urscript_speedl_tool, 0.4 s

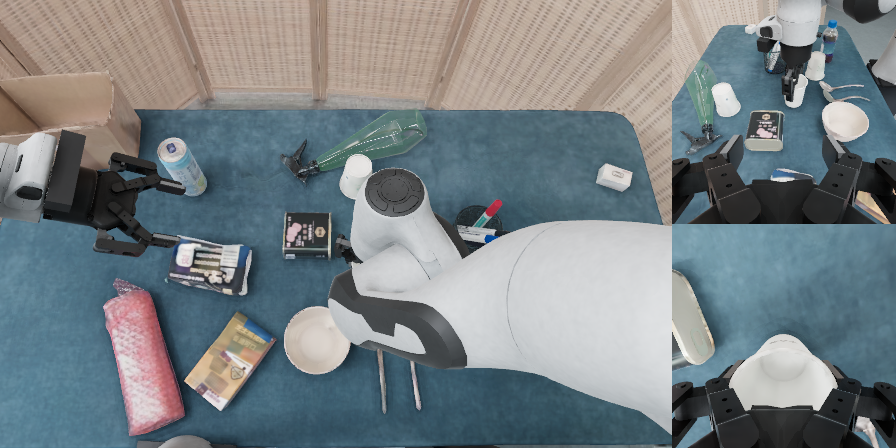R 76 784 223, 0 100 1, 95 0 -31, 64. L -226 586 244, 82 57 3, 3 1 -100, 70. Camera 848, 1 93 37, 100 -1 0

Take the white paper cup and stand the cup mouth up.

speedl(in_tool([-0.001, 0.002, 0.023, 0.00, 0.00, 0.00]), a=5) # right
rq_move(63) # right
speedl(in_tool([0.000, 0.000, 0.000, 0.00, 0.00, 0.00]), a=5) # left
rq_move(44) # left
